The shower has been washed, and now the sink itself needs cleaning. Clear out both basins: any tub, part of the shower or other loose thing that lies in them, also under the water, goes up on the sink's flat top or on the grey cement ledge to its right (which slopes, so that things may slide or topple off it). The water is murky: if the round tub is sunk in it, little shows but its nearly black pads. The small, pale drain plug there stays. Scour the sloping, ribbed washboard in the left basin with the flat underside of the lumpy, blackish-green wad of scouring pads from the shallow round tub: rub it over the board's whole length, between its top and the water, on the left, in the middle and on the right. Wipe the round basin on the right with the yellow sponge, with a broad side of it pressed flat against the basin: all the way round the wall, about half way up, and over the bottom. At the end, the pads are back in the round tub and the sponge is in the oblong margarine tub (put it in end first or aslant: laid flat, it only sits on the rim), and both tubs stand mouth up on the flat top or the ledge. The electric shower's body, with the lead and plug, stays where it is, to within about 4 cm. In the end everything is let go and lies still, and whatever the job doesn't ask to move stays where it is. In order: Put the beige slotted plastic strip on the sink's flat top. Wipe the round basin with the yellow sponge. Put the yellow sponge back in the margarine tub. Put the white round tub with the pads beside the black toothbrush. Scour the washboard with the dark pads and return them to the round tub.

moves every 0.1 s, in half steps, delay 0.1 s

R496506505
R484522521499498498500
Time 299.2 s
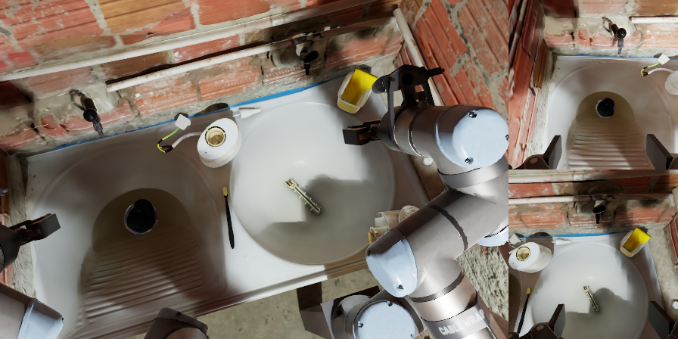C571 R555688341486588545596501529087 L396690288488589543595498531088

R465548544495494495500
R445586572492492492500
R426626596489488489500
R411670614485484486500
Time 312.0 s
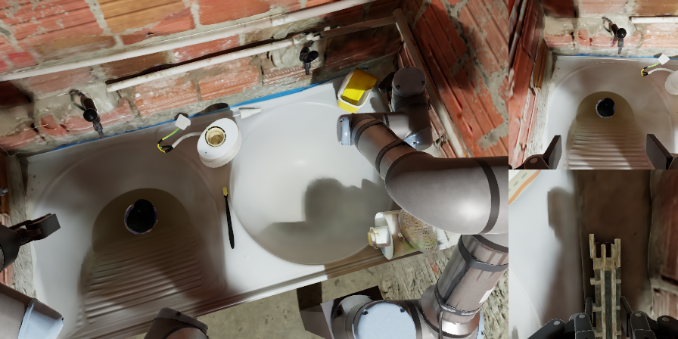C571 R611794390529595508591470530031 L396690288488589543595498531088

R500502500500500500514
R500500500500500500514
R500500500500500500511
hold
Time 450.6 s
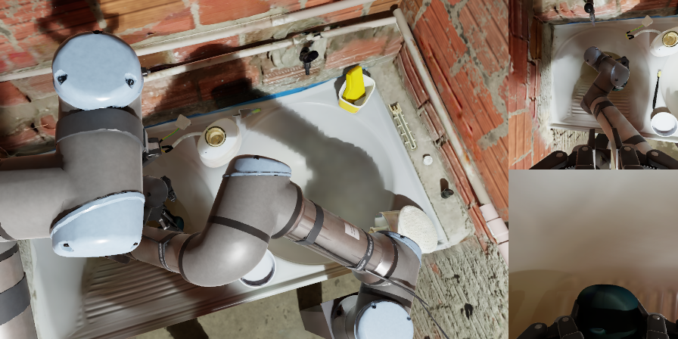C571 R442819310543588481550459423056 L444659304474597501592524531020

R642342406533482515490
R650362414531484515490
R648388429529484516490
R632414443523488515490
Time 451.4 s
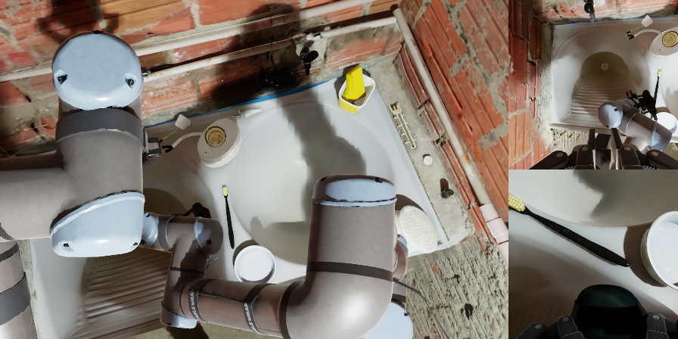C571 R470793294535594504561481423056 L444659304474597501592524531020

R509496496
R505498497
hold
hold
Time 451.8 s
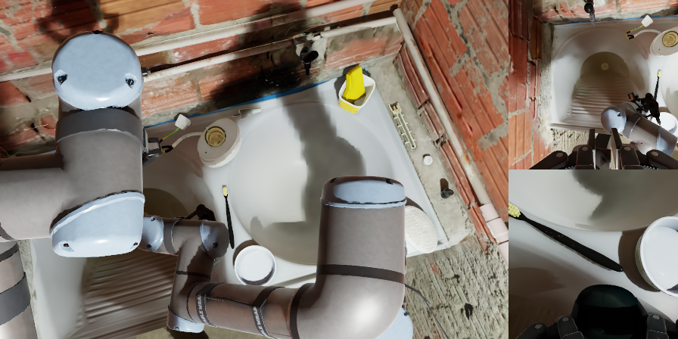C571 R471792294534594505562482424056 L444659304474597501592524531020

hold
R508492488502498501490
R534474460510494503490
R570454426521488506490
R609442403530484510490
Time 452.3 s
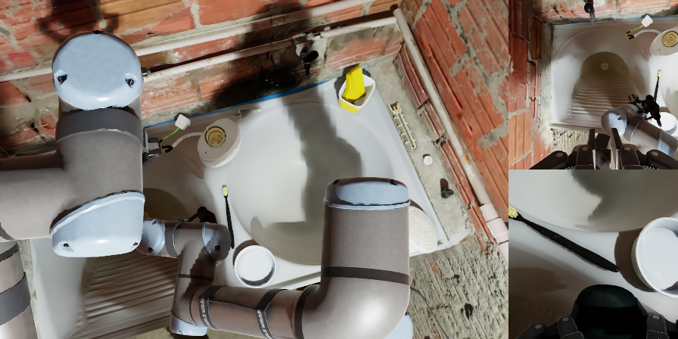C571 R473791292534594507563483424056 L444659304474597501592524531020

R635442400538480514490
R642456414536478518490
R620472440531482517490
R584486465522488512490
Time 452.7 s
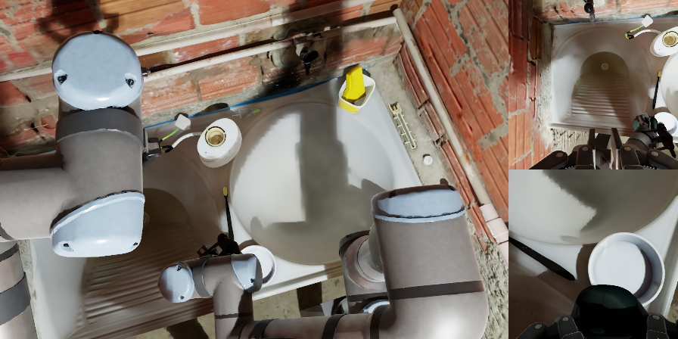C571 R489783279527593524570499428056 L444659304474597501592524531020

R550494483512492508490
R525498492505496504490
R511500497
R504500499
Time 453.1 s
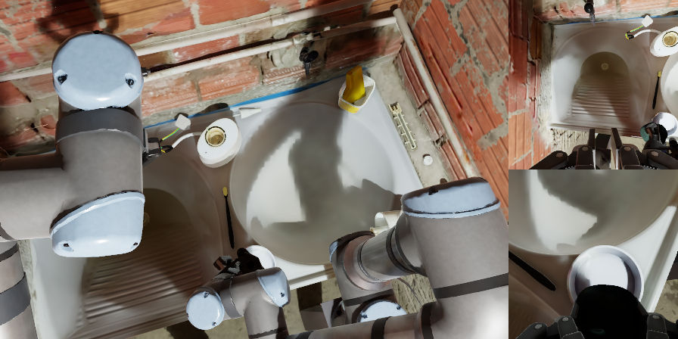C571 R495783276523593530572505431056 L444659304474597501592524531020

hold
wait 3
R508502508
R516506517
R524508525
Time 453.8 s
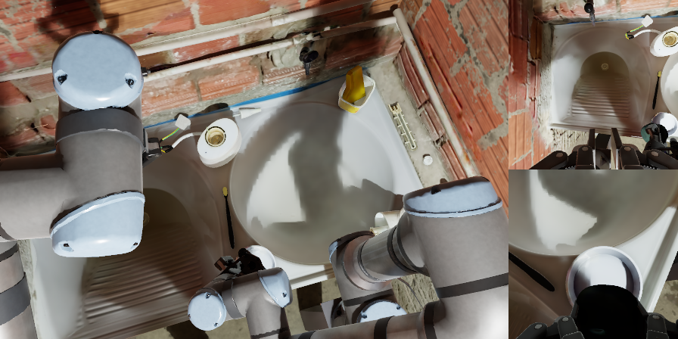C571 R496783277523593530572505431056 L444659304474597501592524531020

R529510531
R530512533
R532512536
R530512533501498502490
